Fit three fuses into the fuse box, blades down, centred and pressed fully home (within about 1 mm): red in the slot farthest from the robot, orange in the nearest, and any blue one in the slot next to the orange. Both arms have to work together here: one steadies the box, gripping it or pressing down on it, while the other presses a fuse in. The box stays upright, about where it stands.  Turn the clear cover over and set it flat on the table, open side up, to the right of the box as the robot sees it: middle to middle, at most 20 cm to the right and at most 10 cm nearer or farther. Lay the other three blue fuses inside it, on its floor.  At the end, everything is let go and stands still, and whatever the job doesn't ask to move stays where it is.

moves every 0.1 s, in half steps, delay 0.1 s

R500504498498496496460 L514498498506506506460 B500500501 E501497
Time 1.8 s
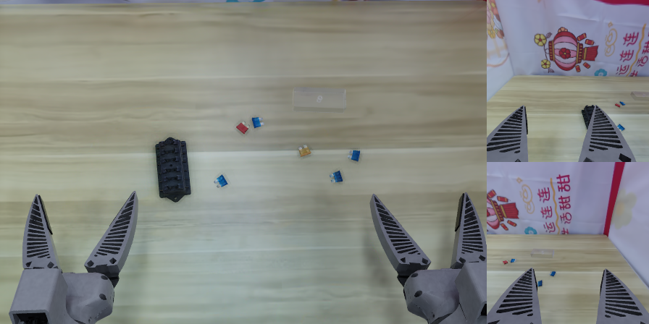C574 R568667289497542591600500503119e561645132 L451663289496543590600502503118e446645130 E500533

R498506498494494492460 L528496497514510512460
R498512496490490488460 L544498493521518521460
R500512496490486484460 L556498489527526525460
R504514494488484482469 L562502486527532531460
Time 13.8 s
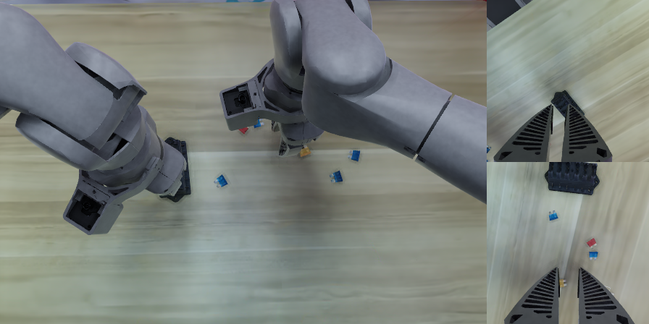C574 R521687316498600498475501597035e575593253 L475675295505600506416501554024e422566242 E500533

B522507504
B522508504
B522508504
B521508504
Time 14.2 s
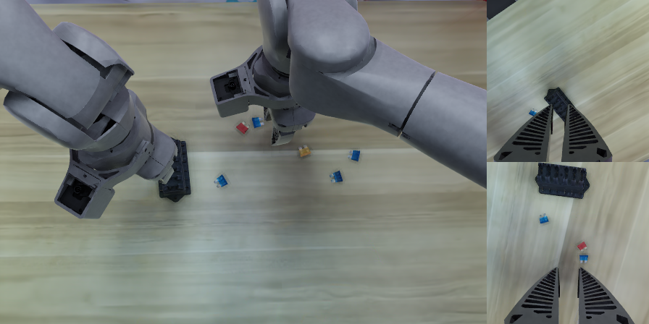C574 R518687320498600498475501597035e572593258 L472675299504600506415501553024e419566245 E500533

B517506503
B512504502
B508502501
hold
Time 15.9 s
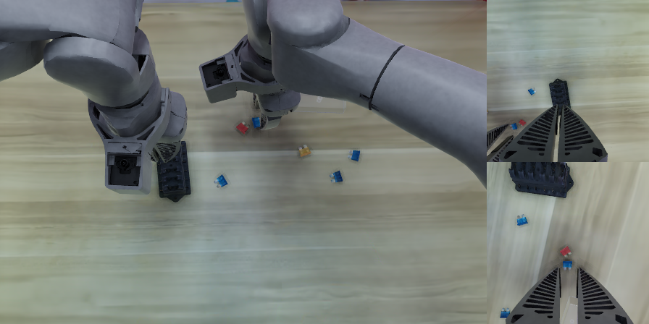C574 R514692328498600500474500597030e567592264 L476671304501600501400501506005e428556249 E500533

R501504496
R501504496
R501504496
hold
hold
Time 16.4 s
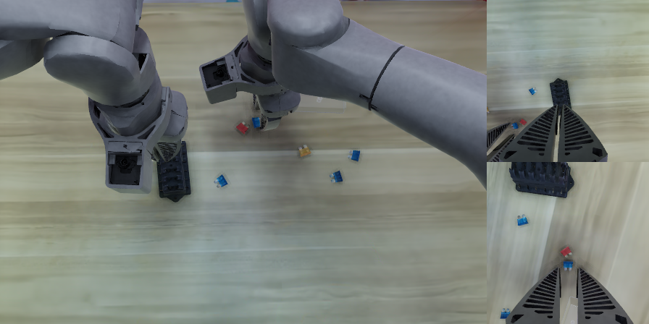C574 R514693328498600499474500597030e567592264 L476671304501600501400501506005e428556249 E500533

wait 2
R500504500500502500500
R500508498
R500510498
R500510498e497484504
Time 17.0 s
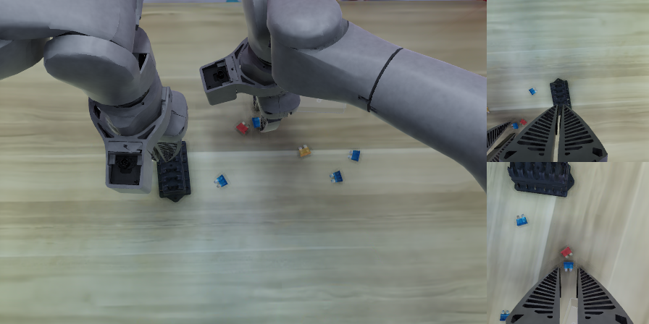C574 R515694328498600499474500597030e567593264 L476671304501600500400501506005e428556249 E500533

R500506500e497480506
R500500500500500500500
R500500500
R504508501
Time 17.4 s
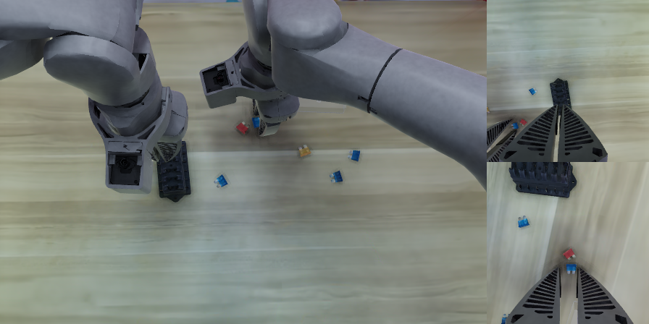C574 R514695326497600498475501597030e567592264 L476671304501600501400501506005e428556248 E500533

R501502504
R501500504
R501500504
R501498504502498498500
R501496504505498497500
R500496510
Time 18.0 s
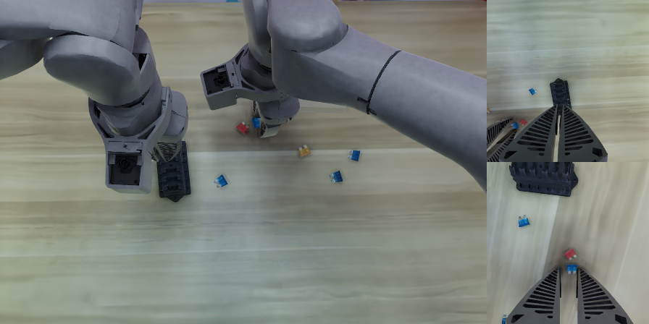C574 R514696326497600498475501597030e567592264 L476671304501600501400501506005e428556248 E500533

R499496516e493482507
R501498516e492478509
R501500516
R501500515
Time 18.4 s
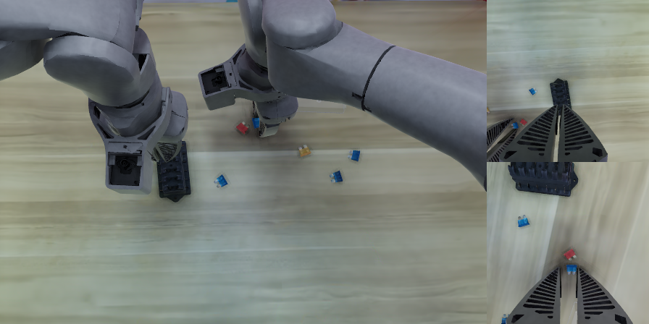C574 R514696326498600498475502597029e566590265 L476671304501600501400501506005e428556248 E500533

R502500511
R501498506
R501498504
R501498504
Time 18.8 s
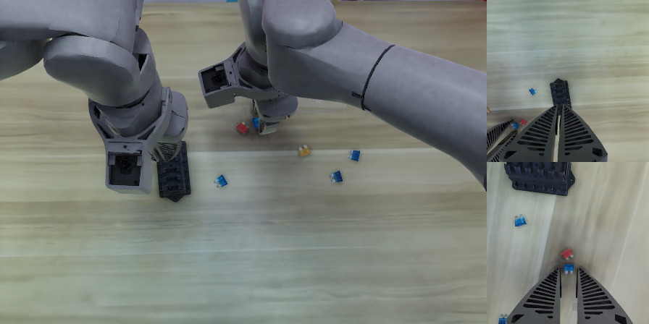C574 R514696327498600499475501597029e566590265 L476671304501600501400501506005e428556248 E500533

R501498504
R501498504
R501498504
hold
hold
hold
R500502500
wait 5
R500502500500502500500
R500504498
R500504498
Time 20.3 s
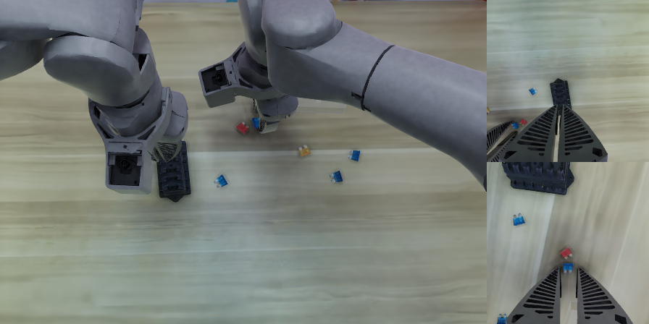C574 R514696328499600500475500597029e566590265 L476671304501600501400501506005e428556248 E500533

R498504498
R498504498
R498504498
R498502498
R499504496
R501504496
R500504498
R498504498500502502495
R497504495500502502495
R498504498500502500495
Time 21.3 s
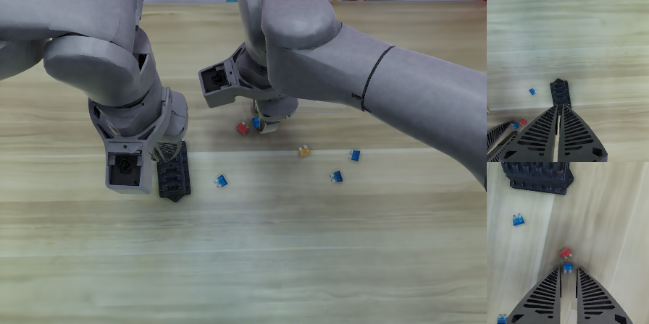C574 R514696328498600500475500597027e566590265 L476671304501600501400501506005e428556248 E500533

R498502500500500500495
R498502500500500500495
R498504498498500500495
R498502498498500502495
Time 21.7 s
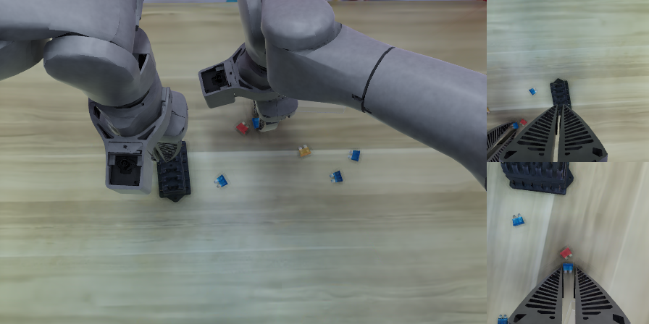C574 R514696328499600500476499597019e566590265 L476671304501600501400501506005e428556248 E500533

R498502498498500502495
R498502498500502500495
R500502498500502500495
R500502498500500500495
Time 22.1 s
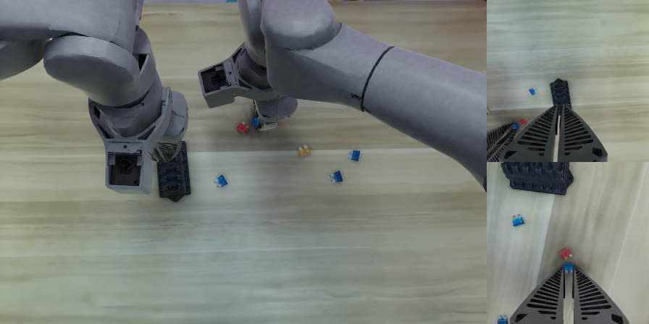C574 R514696328498600500476500597015e566590265 L476671304501600501400501506005e428556248 E500533

R498502500500500500509
hold
hold
R498498498 L500500500500500500509
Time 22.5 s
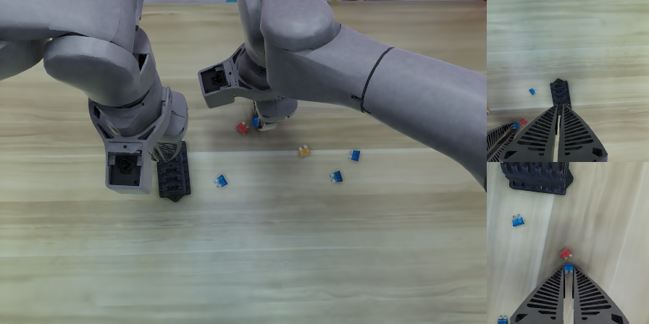C574 R514696328498600500476499597015e566590265 L476671304501600501400501506005e428556248 E500533

R498496498 L500500500500500500509
R496490499 L500500502500500500505
R496486499 Le523478494
R492482500500500502500e499474506 Le530474493
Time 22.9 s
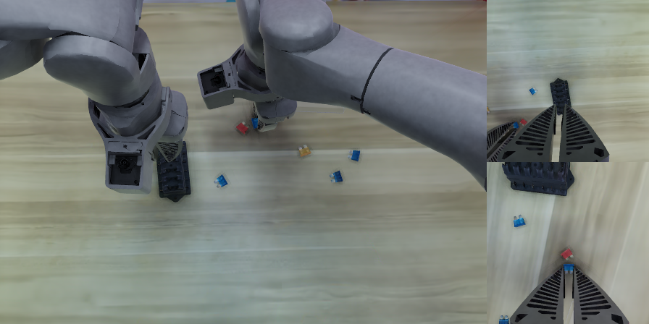C574 R514696327499600500476500597015e566589265 L476672303501600500400501506012e428556248 E500533

R490482500499500504500e499472506 L503490507
R478474506499500518500
R475478501494502529500 L492508498
R478484500494504533500 L496508499e523484494
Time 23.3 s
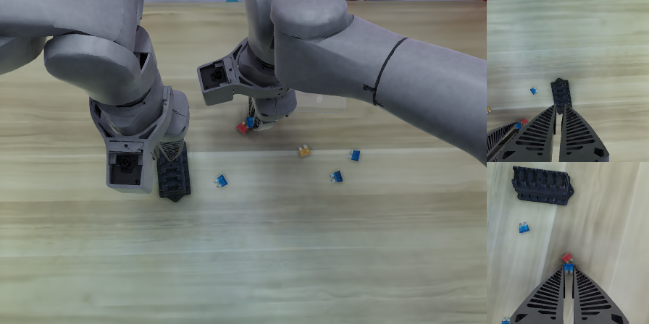C574 R511692326491600498476499597015e569587264 L476671304501600501400501506012e431553248 E500533

R478490496492504533500 Le527482495
R479492492492504531500 L503494505
R479492492494506531500 L502496502
R478492490494506533500 L500502500
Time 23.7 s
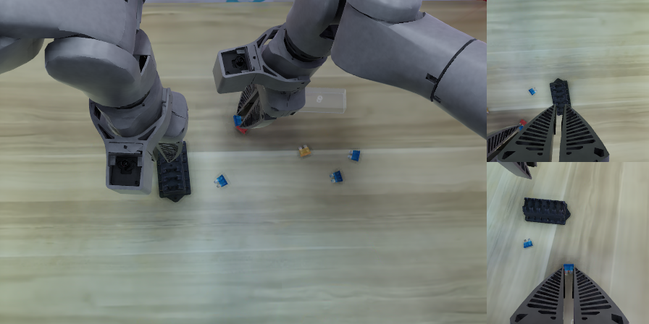C574 R505690325468595494478499598015e576590260 L476671304501600501400501506012e433552247 E500533

R478492490494506533500
R478494488494506533500
R478494486494506533500 L500502502e517492497
R479496484496506532500 Le517492497
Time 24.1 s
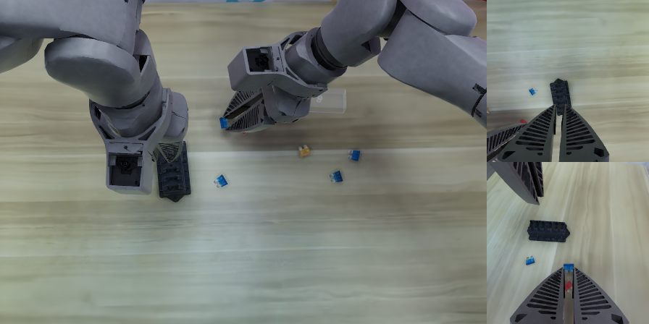C574 R500687323446584492482498598015e582595255 L476672304501600500400501506012e434551247 E500533

R479494484496506532500 L502498502
R479492482496508534500
R481494482496508532500 L496506499
R482494478496508532500 L498504502
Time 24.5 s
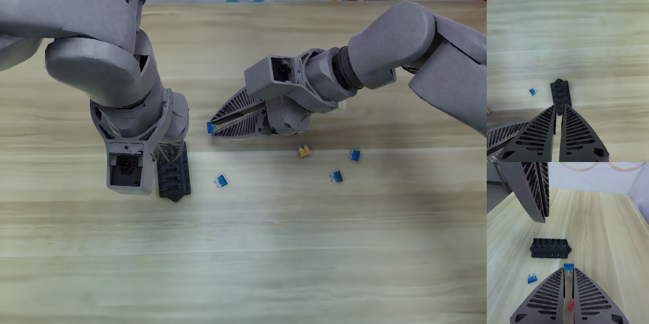C574 R494685319428569493487497599015e586601250 L476672304501600501400501506012e436550246 E500533

R478492477496508532500 L500504502
R478494475496508532500 L498504500
R478492475496508532500 L498506500
R478492475498508532500 L498506500
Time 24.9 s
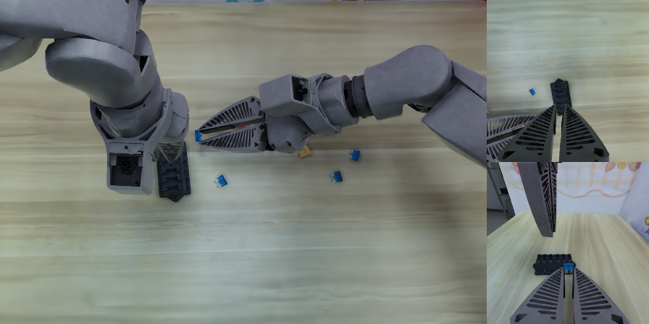C574 R489682315414550495493497600015e588607244 L476672304501600501400501506012e436550246 E500533

R476494475498508532500 L498504502
R473494472498510532500 L498504502
R471496470498510532500 L498506502
R483500481498506520500
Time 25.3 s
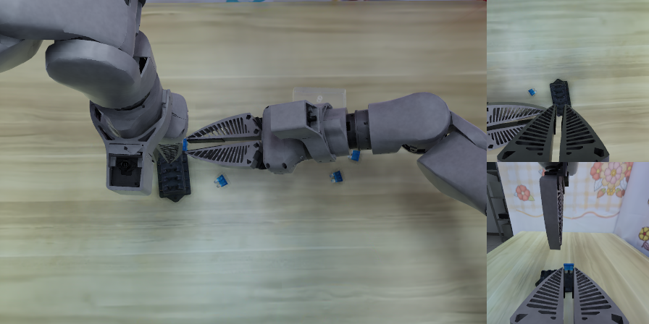C574 R484680310404529501500497600015e588615238 L476672304501600501400501506012e436551246 E500533

R485502483499504516500
R482490488500506520500 Le511496498
R483496484498504520500 Le511496498
R486500489498502510500 L504496501
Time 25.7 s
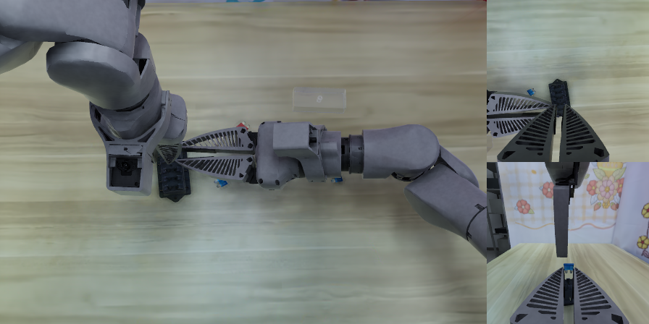C574 R480679307401516504504498600015e586621235 L476673304501600501400501506012e437551246 E500533

R487500493 L500500498
R487498493
R489500494 L498502500
R489500496
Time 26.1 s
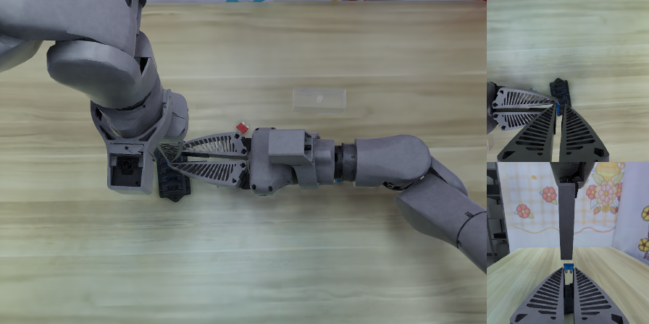C574 R477679305401512505505499600015e586623234 L476673304501600501400501506012e437550246 E500533

R488500498
R494500501
hold
hold
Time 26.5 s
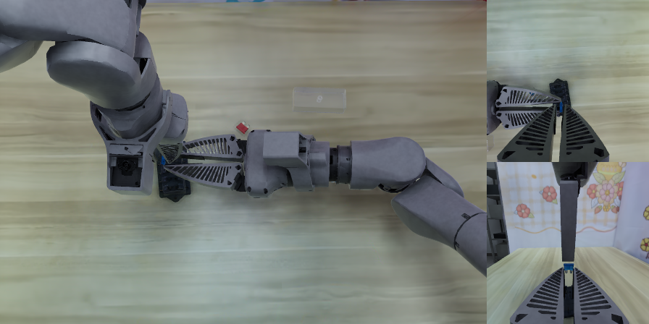C574 R476679305401512505505499600015e586622234 L476673304501600501400501506012e437550246 E500533

hold
hold
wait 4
L500510502
L497520504
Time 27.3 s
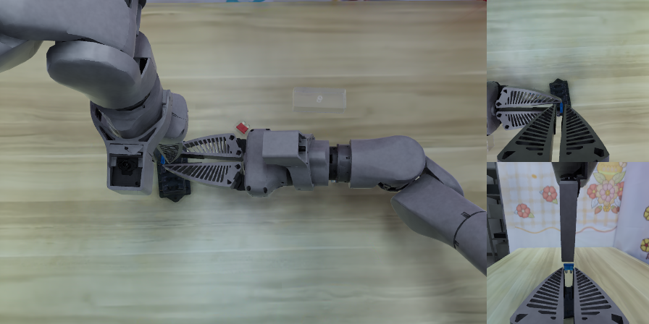C574 R476679305401513505505499600015e585622234 L476673304501600501400501506012e437551246 E500533

L495524503
L496520499
L498512498
L498508500
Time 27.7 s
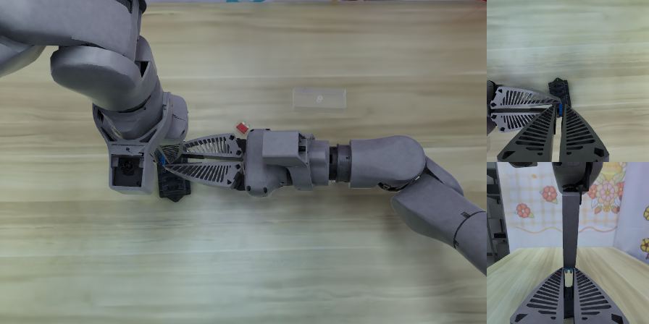C574 R476679305401513505505499600015e585622234 L476676304502600501400501506012e438553247 E500533

L498506500
L498506500
L498504502
L498504502
hold
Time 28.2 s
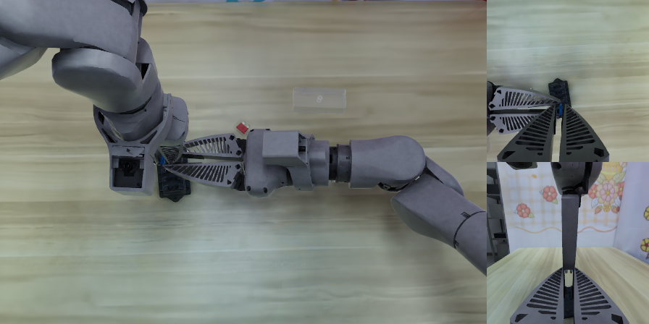C574 R476679305401513505505499600015e585622234 L476677304501600501400501506012e438553247 E500533

hold
L498502502500502500495
L500500502500502500495
L500500500500500500495
L500500498500500500495
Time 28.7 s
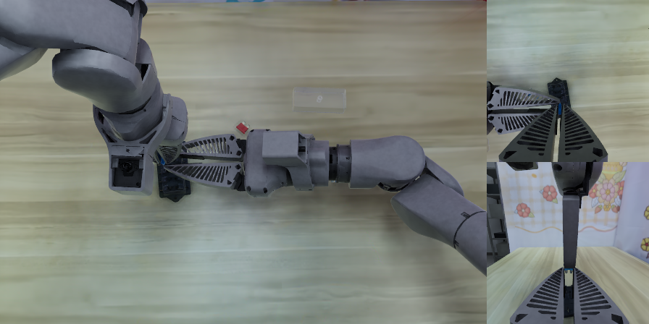C574 R476679305401513505505499600015e585622234 L475677305501600501400501506006e438553247 E500533

L500498498500500500495
hold
hold
hold
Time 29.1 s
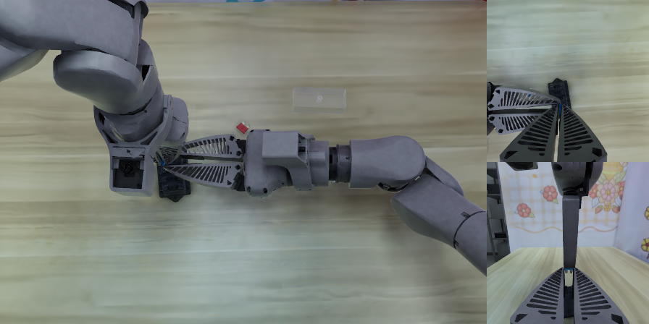C574 R476679305401513505505499600015e585622234 L476677304501600501400501506004e438553247 E500533

R500502502500500500514 L500500500500500500508
R500502502500500498508
R502510502501500496500
R502516500499498494500 L500500500
R502516500499498494500 L500498500
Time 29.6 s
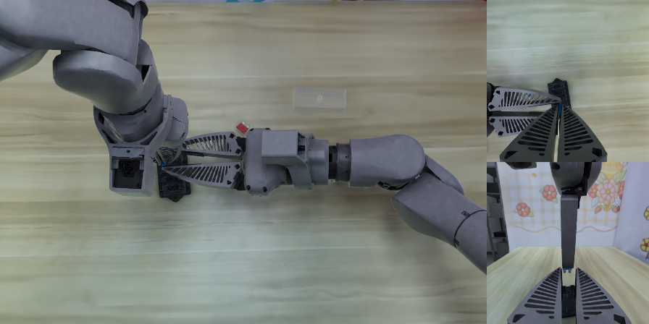C574 R476680305401514505505498600024e585622235 L476677304501600501400501507004e438553247 E500533

R502514500499498494500 L498496502
R502518500500498492500 L498496502
R502518502500498492500 L498494500
R502512502501498494500 L498494500
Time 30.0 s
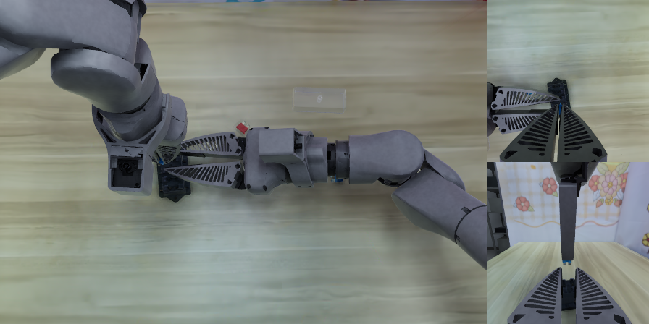C574 R476682306402519504504499600023e585622236 L475676304501600501400501506004e438553247 E500533

R500508500
R500506498
R500506498
R500504498
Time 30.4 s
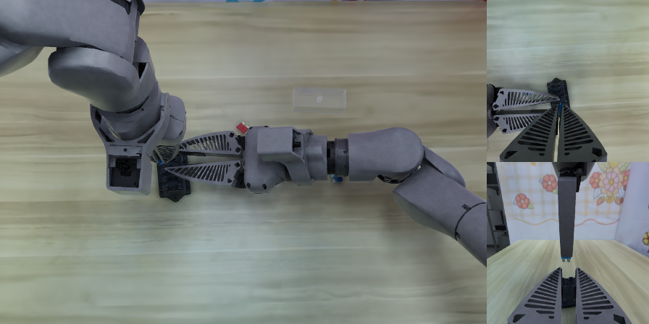C574 R476683306402520503503498600023e585621236 L475676304501600501400501506004e438552247 E500533

R500504498
R500504498
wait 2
R500502512498500498495 L502500498500520500500
R499504526499498496495 L503500496500540500500
R500502533501498496495 L506506489498550500500
R497496536501500496495 L505508485498548500500
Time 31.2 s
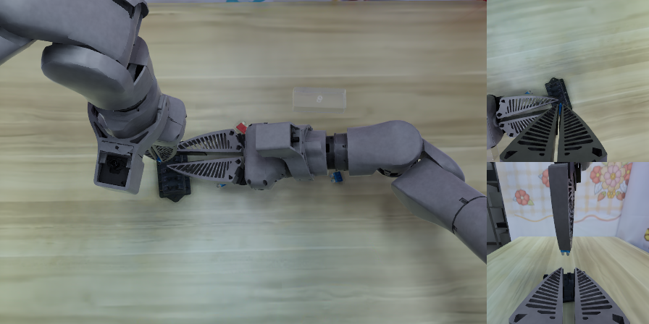C574 R477685308403523502501499600018e583621238 L475675305501600502403501525004e439553247 E500533

R495494524500500498495 L505508483496548499500
R497496516500500498495 L505508483498548500500
R498498508500500498495 L506512479496548501500
R499498506500500498495 L506510479496548501500e500490498
